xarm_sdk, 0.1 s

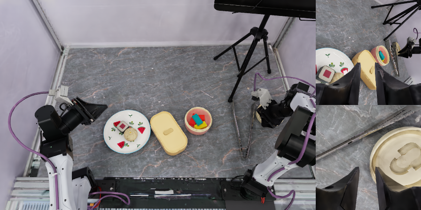R 280 -416 36, 29 32 -90, 75 -67 0, 27. L 247 237 230, 82 -54 -18, -25 -62 74, 21. Camera -169 7 969, 49 3 -87, 1 -100 -3
right.set_servo_cartesian([280.0, -416.2, 35.6, 179.8, -25.5, 48.3])
right.set_gripper_position(277)
left.set_servo_cartesian([247.0, 236.7, 229.8, 103.5, -40.0, 47.7])
left.set_gripper_position(210)

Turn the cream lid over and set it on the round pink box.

right.set_servo_cartesian([282.0, -419.3, 28.1, 179.6, -24.8, 48.5])
right.set_gripper_position(279)
left.set_servo_cartesian([246.8, 236.5, 229.8, 103.5, -40.0, 47.6])
left.set_gripper_position(217)
